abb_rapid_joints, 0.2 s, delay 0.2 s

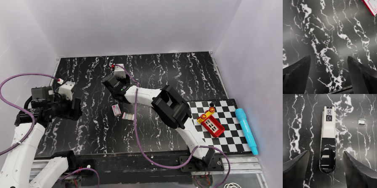R joints 52 130 97 -7 43 29, 434 79 83, 88 2 -47, 3 -100 2, 55. L joints 4 51 47 -48 15 17, 226 284 167, 62 -22 -75, -32 -95 1, 62. Camera -129 -37 835, 55 0 -84, -3 -100 -2
T_ROB_R: MoveAbsJ [52.1,130.5,96.7,-7.0,42.7,29.1], vmax, fine, tool0;
T_ROB_R: g_MoveTo 55.1;
T_ROB_L: MoveAbsJ [4.1,50.7,46.8,-47.5,15.1,16.9], vmax, fine, tool0;
T_ROB_L: g_MoveTo 61.9;

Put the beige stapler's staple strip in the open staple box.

T_ROB_R: MoveAbsJ [45.2,140.9,124.2,-31.0,35.0,31.3], vmax, fine, tool0;
T_ROB_R: g_MoveTo 40.9;
T_ROB_L: MoveAbsJ [4.1,50.7,46.9,-47.5,15.1,16.9], vmax, fine, tool0;
T_ROB_L: g_MoveTo 62.2;
